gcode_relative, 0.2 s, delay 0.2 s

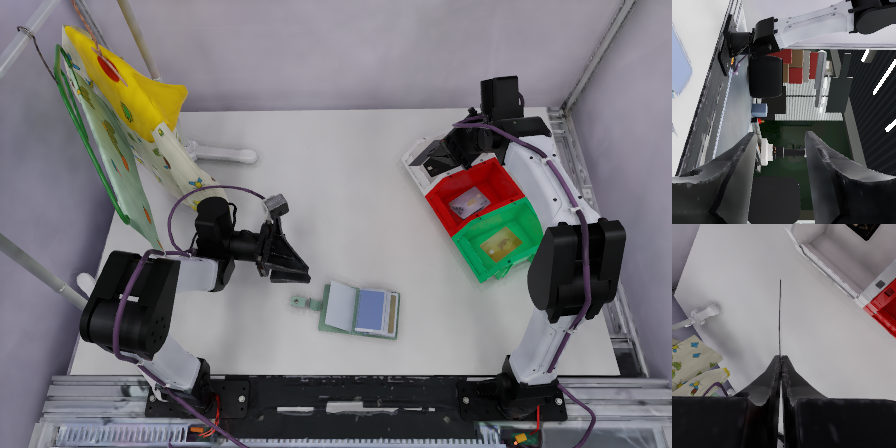R 467 -174 180, 55 36 -75, -47 -61 -64, 0. L 208 92 161, -13 -99 -1, 1 -1 100, 39. Camera -134 2 972, 48 3 -88, 1 -100 -3

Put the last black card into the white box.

T1 G91 G1 X13.1 Y-6.4 Z-3.1 A-2.0 B0.5 C-1.7 S0.0
T2 G91 G1 X0.0 Y0.0 Z0.0 A0.0 B0.0 C0.0 S39.6
